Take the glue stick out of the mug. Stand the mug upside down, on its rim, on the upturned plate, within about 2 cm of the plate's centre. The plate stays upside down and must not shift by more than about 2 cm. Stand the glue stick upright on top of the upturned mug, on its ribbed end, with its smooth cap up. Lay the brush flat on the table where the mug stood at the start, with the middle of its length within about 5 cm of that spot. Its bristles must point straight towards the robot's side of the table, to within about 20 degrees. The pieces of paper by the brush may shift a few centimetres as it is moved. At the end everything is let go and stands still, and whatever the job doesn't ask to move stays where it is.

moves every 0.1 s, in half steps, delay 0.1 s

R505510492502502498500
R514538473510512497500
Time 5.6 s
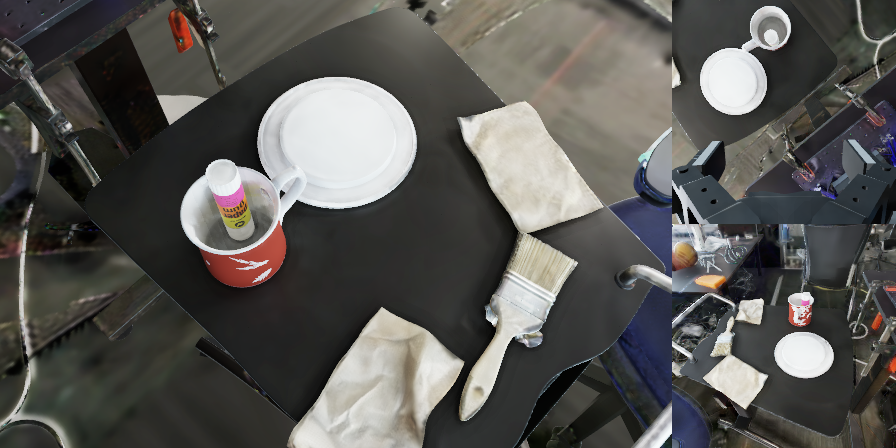C563 R463519343501600500401501488085

R528580444525524492500
R540634412539540487500
R546686389553556484500
R543732373566570478500
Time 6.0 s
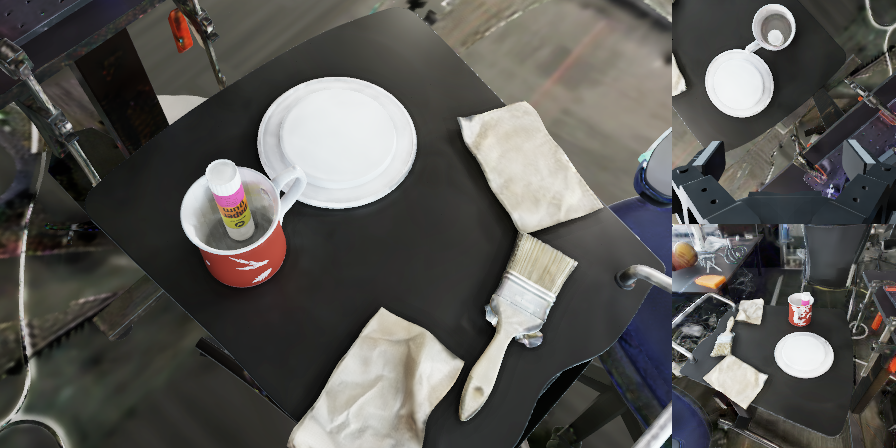C563 R466527337505600508400505497085

R531694400553558484500
R523716403559566480500
R512732413563572480500
R506688436551558483500
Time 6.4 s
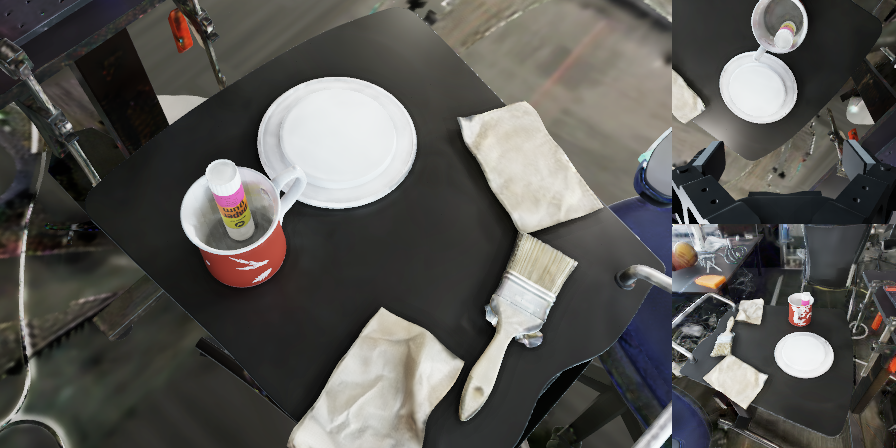C563 R471555322519593531405511528085

R502704442557566482500
R495704454557568482500
R493704461559570480500
R492686473555564482500
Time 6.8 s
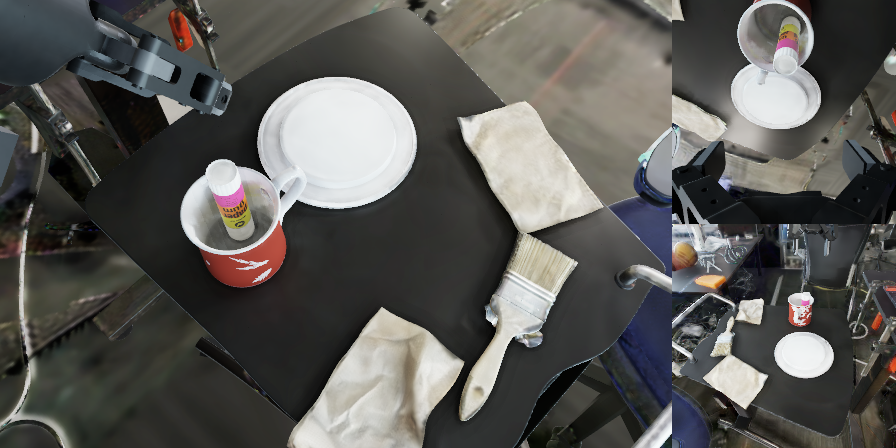C563 R472576315534584542415508552085

R491644485545550485500
R494598494531534490500
R496558500518520495500
R498532504510512497500
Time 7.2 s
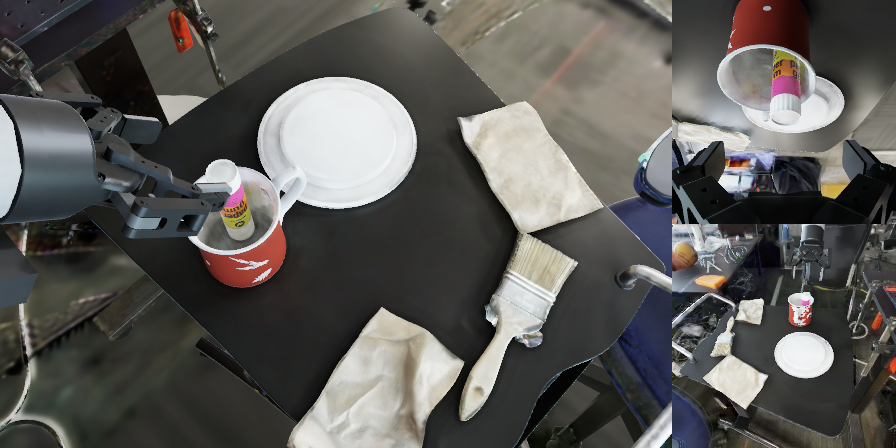C563 R471594312549573548429502570085

R500516506506506498500
R500508506
R500506506
R500504506
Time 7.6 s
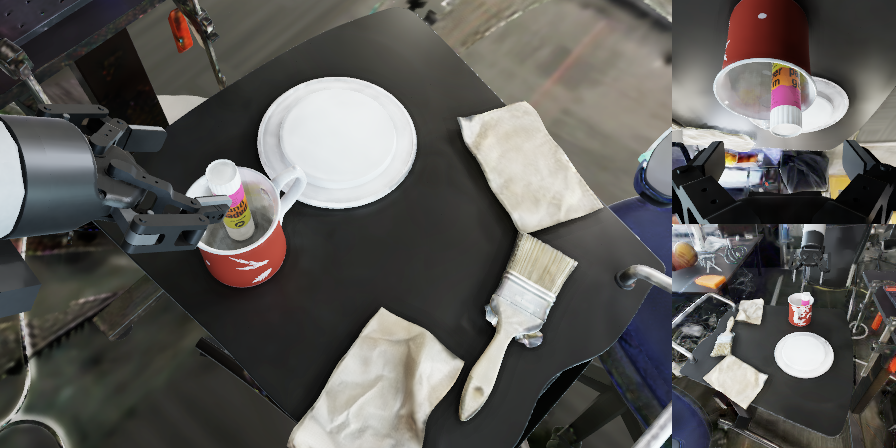C563 R471597312552571548432501573085

R500502504
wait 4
R508518505
R521552517
R526570524
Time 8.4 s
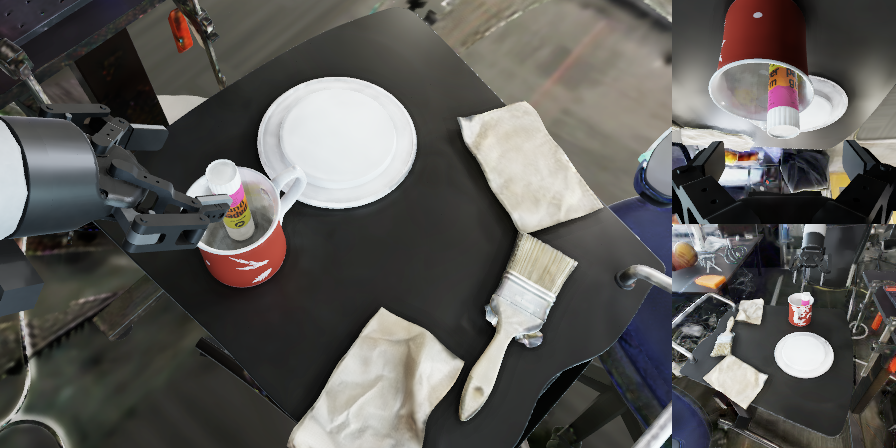C563 R471598313552570549432500573085

R525562522
R519544517
R511526511
R506512504
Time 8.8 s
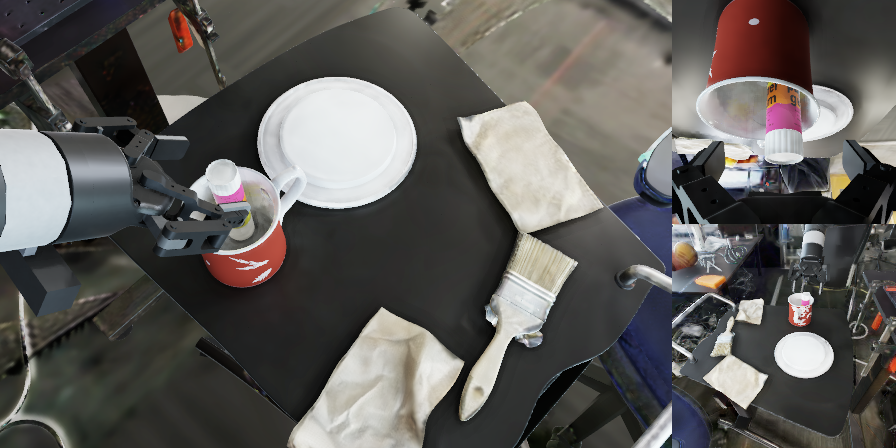C563 R473605315552570548432500573085

R504506502
hold
hold
hold
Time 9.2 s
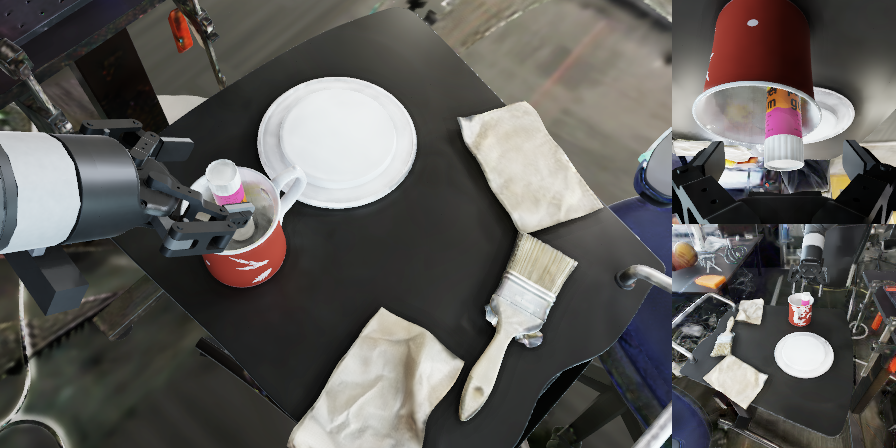C563 R474606315552570548432500573085

hold
hold
hold
R500500500500500500460
R500500500500500500460
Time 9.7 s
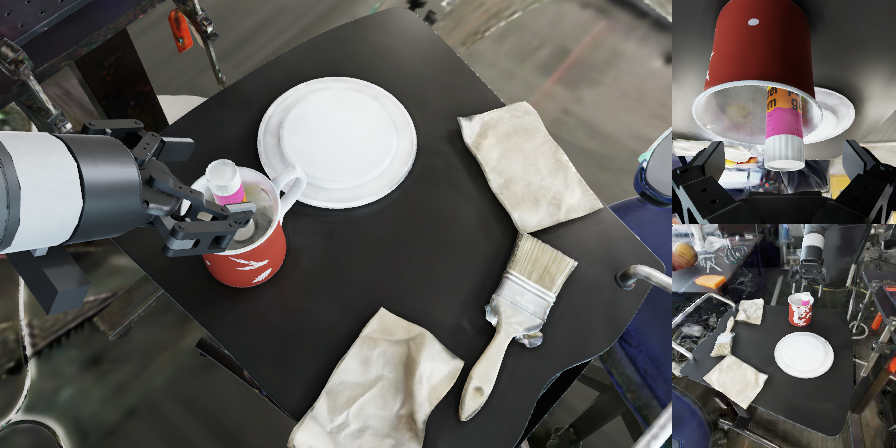C563 R474606315552570548432500573085

R500500500500500500460
hold
R500500500500500500460
R500500500500500500460
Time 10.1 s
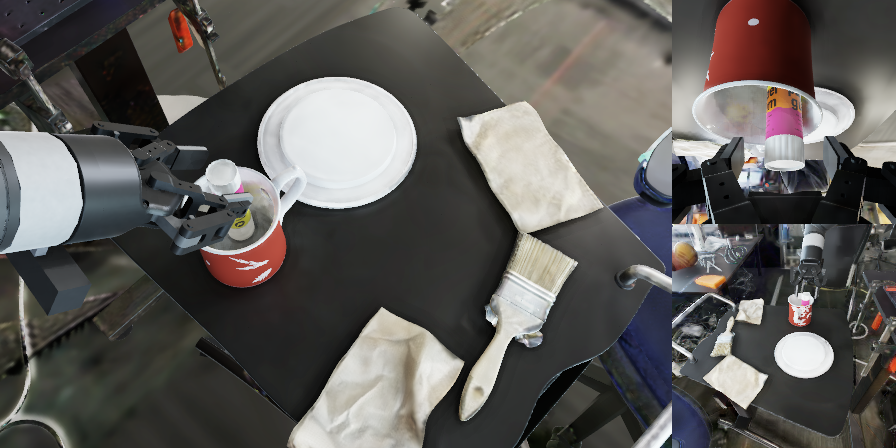C563 R474606315552570548432500573045

R500500500500500500460
R500500500500500500460
R500500500500500500464
R500500500500500500472
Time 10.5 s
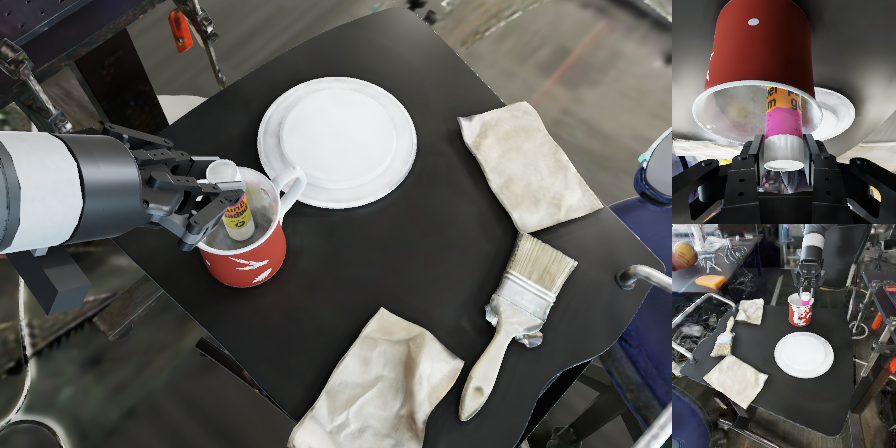C563 R474606315552570548432500573028

R500500500500500500472
R500500500500500500472
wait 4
R502488500
R504478500
R508468501
R514460501
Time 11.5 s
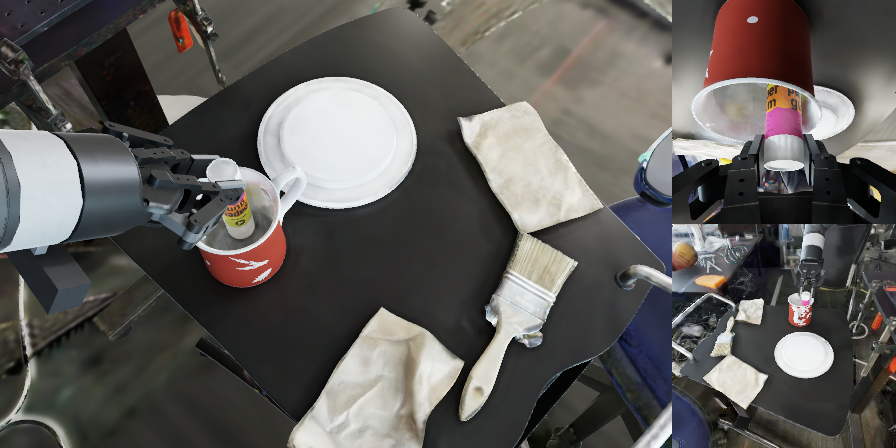C563 R474605316552570549432500573028

R518458499
R522456499
R524460498487500513490
R522464497476500524490
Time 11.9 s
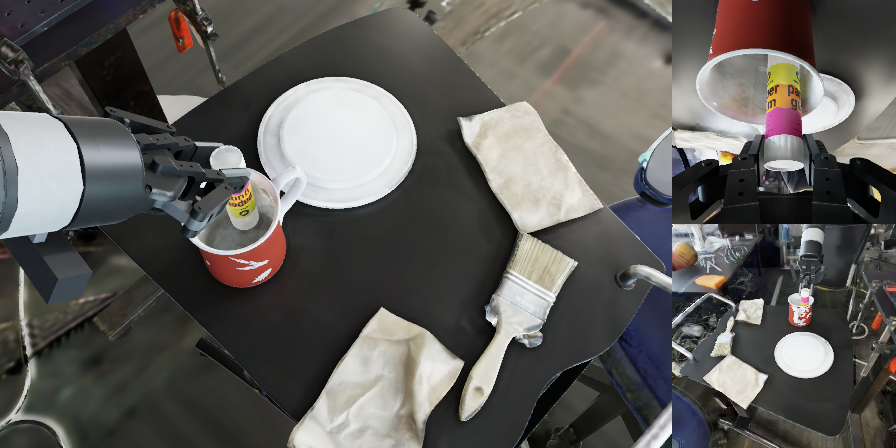C563 R476601316552570549432499573028

R522468497466500536490
R520472497459500541490
R520474497455500545490
R520474497455500547490
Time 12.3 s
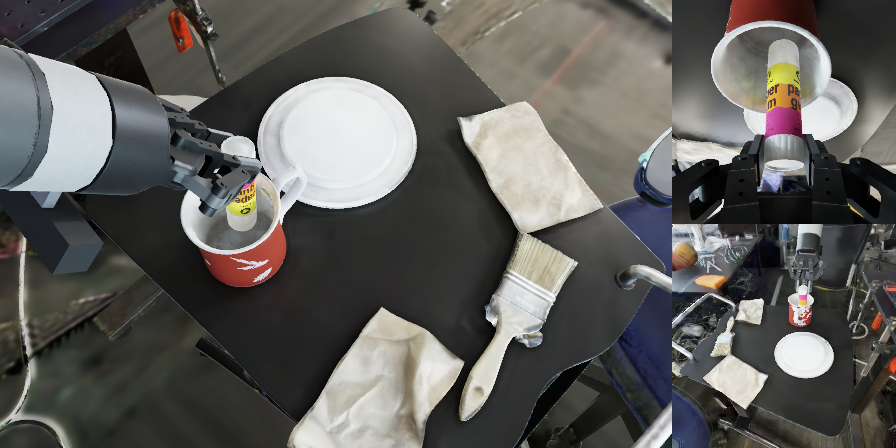C563 R479598316542581540432499573028

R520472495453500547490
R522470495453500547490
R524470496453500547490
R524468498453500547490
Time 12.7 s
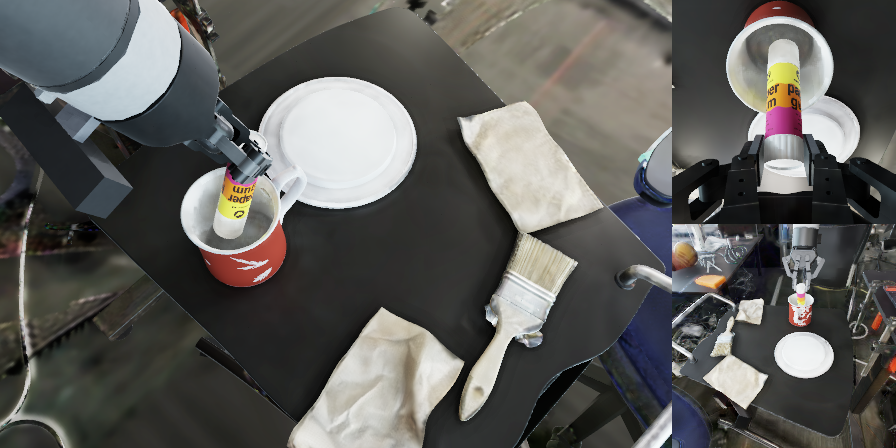C563 R482595316522595522431499573027

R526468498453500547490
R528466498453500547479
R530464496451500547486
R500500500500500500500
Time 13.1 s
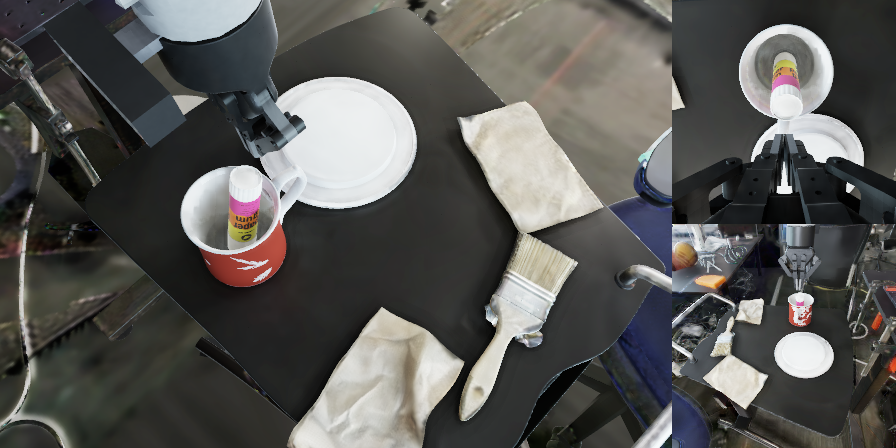C563 R485592317502600504431498573001

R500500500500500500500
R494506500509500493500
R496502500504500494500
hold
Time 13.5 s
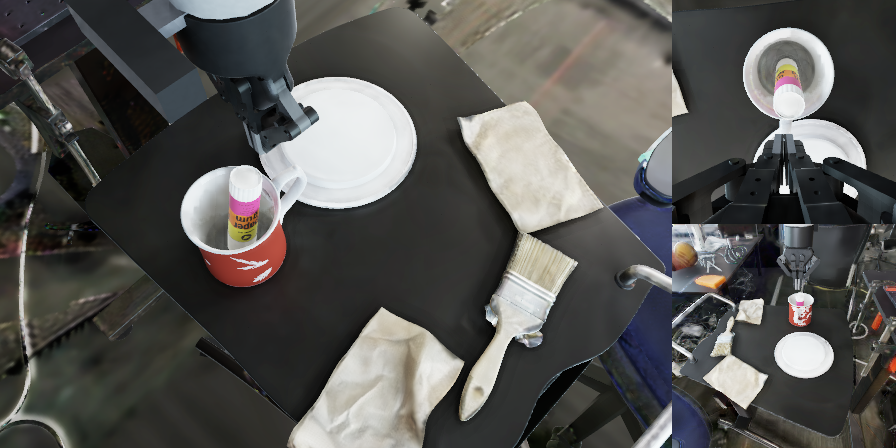C563 R485592317502600504431498573001

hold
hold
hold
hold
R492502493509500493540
